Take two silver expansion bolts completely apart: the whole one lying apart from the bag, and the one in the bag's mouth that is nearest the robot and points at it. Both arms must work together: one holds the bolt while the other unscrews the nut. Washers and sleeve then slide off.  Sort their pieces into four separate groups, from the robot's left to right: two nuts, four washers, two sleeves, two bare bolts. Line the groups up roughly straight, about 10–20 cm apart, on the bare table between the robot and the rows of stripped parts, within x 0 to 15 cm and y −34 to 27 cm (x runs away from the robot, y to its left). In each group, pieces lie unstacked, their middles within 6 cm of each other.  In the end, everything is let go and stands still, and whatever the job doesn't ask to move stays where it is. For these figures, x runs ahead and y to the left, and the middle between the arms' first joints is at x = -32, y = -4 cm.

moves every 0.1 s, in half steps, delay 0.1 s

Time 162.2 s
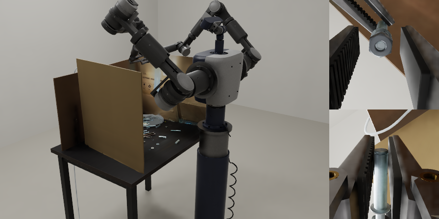C520 R447598735410523463538582458010e578519759 L451589724474553580459569441030e448528580

L500500500473552579500
L500498500473552579500
L498498501474552580500
L497500500474552580500
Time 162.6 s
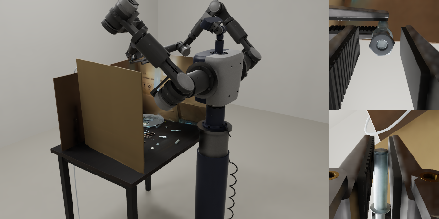C520 R447598735410523463538582458010e578519759 L451589724474554580409514461030e449527580

L500500500474554580500
L500500500474554580500
L500500500474552580500
L500500500476552579500
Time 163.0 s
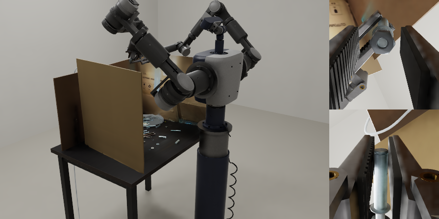C520 R447598735410523463538582458010e578519759 L451589724474554580414450505030e449527580

L500500500474552580500
L500500500474552580500
L500498500474552580500
L499500498474552580500
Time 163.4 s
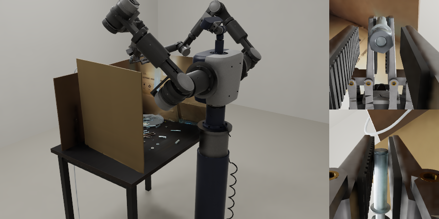C520 R447598735410523463538582458010e578519759 L451589724474553580470416546030e449527579

L500500500474552580500
L500500500474552580500
L500500500473552579500
L500500500474554580500
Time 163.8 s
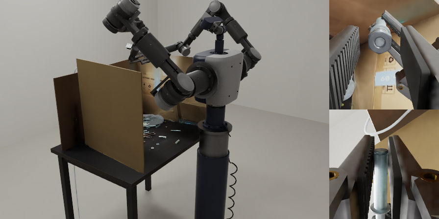C520 R447598735410523463538582458010e578519759 L451589724474553580545433559030e450526579

L500500500474554580500
L497500500474552580500
L500498500474552580500
L500500500474552580500
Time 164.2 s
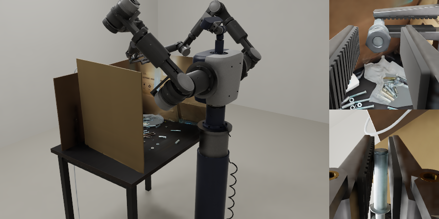C520 R447598735410523463538582458010e578519759 L451589724474553580593490536030e450526579

L500500500474552580500
L500500500474552580500
L500500500486528542500
L500500500499504506500
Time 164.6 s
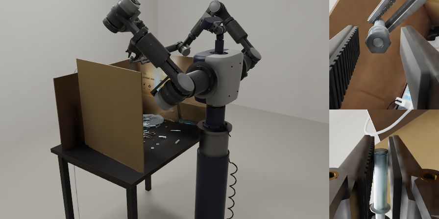C520 R447598735410523463538582458010e578519759 L451589724474553580588548497030e450526579

hold
hold
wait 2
L500500500500500500495
L499500498500500500495
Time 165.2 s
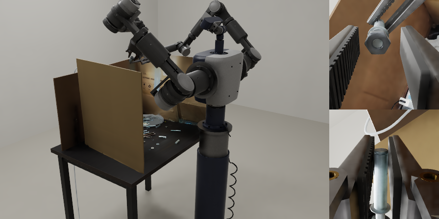C520 R447598735410523463538582458010e578519759 L451589724474553581587549496029e450526579

L500500500500500500492
L498500501500500500492
L500500500500500500492
L500500500500500500492
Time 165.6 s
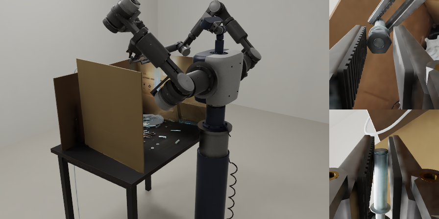C520 R447598735410523463538582458010e578519759 L451589724474553580587549496019e450526579

L500500500500500500492
L500500500500500500495
L500500500500500500495
L500500500510476463506
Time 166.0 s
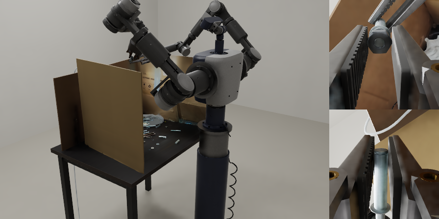C520 R447598735410523463538582458010e578519759 L451589724474553580587549496017e450526579

L500500500524452426500
L500500500526448420500
L500500500526448420500
L500500500526448420500
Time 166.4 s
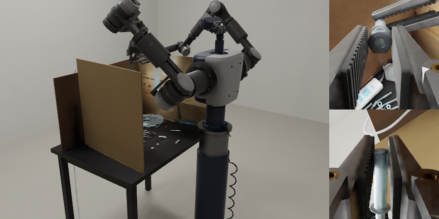C520 R447598735410523463538582458010e578519759 L451589724474553580594497533017e450526579

L502500499526448420500
L500500500526446420500
L500498500524448421500
L500500500526448423500
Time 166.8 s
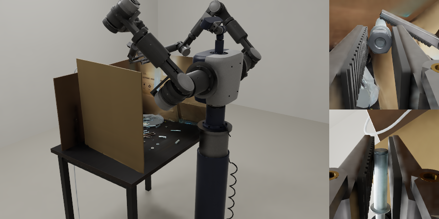C520 R447598735410523463538582458010e578519759 L451589724474553580552437559017e450526579

L500500500526448420500
L502500499526448420500
L499498498526446420500
L500500500526448420500
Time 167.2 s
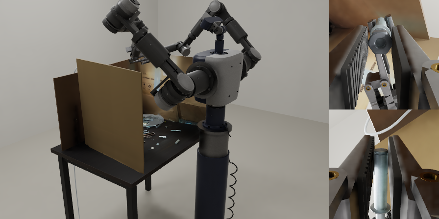C520 R447598736410523463538582458010e578519759 L451589723474553580478416549017e450526579

L500500500526448420500
L500500500526448423500
L500500500527448421500
L500500500526448420500
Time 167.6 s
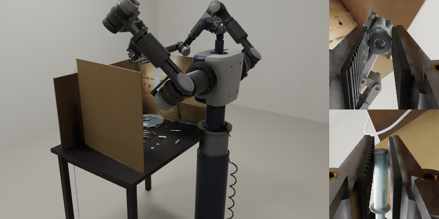C520 R447598736410523463538582458010e578519759 L451589724473553581418444510017e450526579

L502500499526448420500
L500498500526448420500
L500500500526448420500
L500502500526448420500e507492500
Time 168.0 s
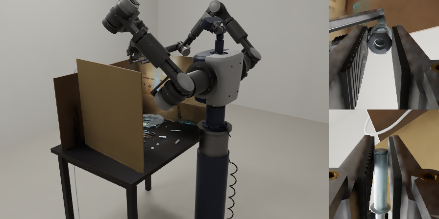C520 R447598736410523463538582458010e578519759 L451589723473553581407506465017e449526579

L500500500524448421500e509492499
L499500498524446421500
L500498500526448420500
L500498500526448420500
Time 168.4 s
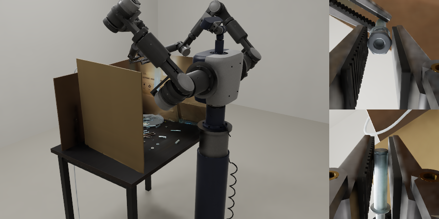C520 R447598736410523463538582458010e578519759 L451589723473554580452565441017e450526579

L500500500526448420500
L500500500527448421500
L500500500526448423500
L502502499513472456500
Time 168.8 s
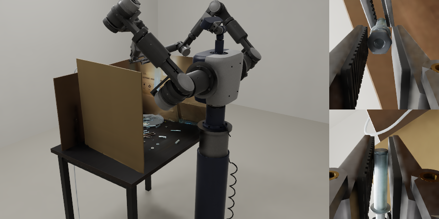C520 R447598736410523463538582458010e578519759 L451589723474553580526584453017e450526579

L500500500503496493500
L503492490
L506486481
L505484477
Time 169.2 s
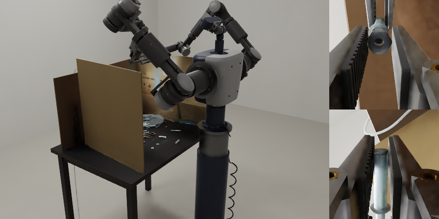C520 R447598736410523463538582458010e578519759 L452589722474553580538582458017e450525577

L505484477
L506482478
L503488488
L503488488e517486486
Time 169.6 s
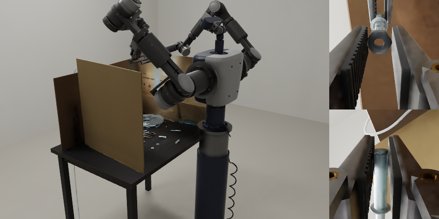C520 R447598736410523463538582458010e578519759 L453586718474553580538582458017e451524573

L506486481e521482478
L503486480
L501492492
hold
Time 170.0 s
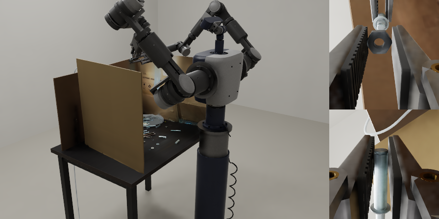C520 R447598736410523463538582458010e578519759 L454583714474553580538582458017e454522570

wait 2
L494542499491500501500e497502517
L485652493469506508500e490512561
L479782471440516516500e484528618
L487876423418526522500e483552665
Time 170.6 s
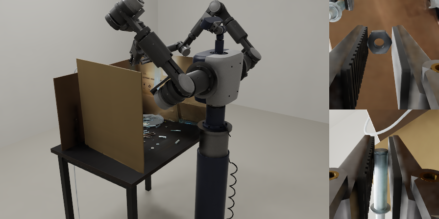C520 R447598736410523463538582458010e578519759 L452604713473564572532576444017e453524577

L501738440448518513500e489540609
L516744405442528512500e498556617
L518820337416548521500e507590665
L523712380444530511500e507566613
